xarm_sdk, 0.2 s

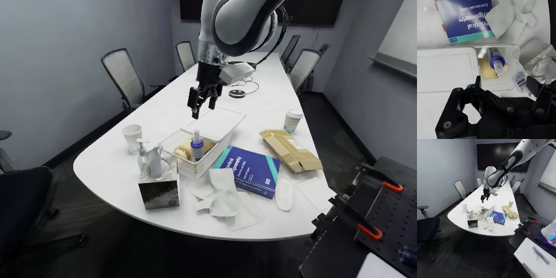R 630 191 268, 13 6 -99, -28 96 2, 87. Camera 209 520 537, 63 -53 -57, -63 -78 3
arm.set_servo_cartesian([629.8, 191.0, 268.3, 178.8, 8.2, -164.0])
arm.set_gripper_position(845)

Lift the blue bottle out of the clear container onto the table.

arm.set_servo_cartesian([654.4, 196.3, 256.5, 180.0, 9.8, -164.2])
